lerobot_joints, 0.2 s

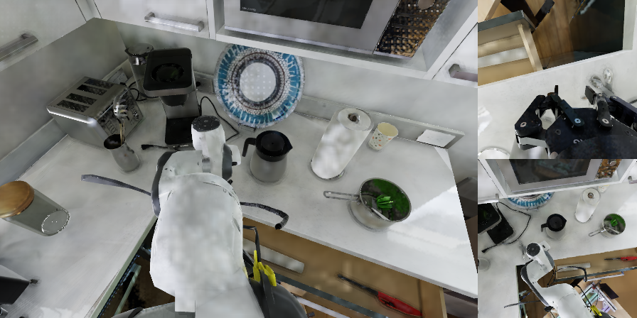R joints -11 -3 6 -133 1 133 40, 511 -46 84, 4 0 -100, 73 68 3, 60. Camera 95 -42 815, 57 -13 -81, -21 -98 0
{"j1.pos": -11.0, "j2.pos": -3.3, "j3.pos": 5.7, "j4.pos": -132.8, "j5.pos": 1.2, "j6.pos": 132.6, "j7.pos": 39.7, "grip.pos": 68}

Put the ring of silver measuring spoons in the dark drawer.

{"j1.pos": -8.5, "j2.pos": 9.2, "j3.pos": 8.2, "j4.pos": -114.5, "j5.pos": -1.6, "j6.pos": 124.2, "j7.pos": 25.2, "grip.pos": 68}
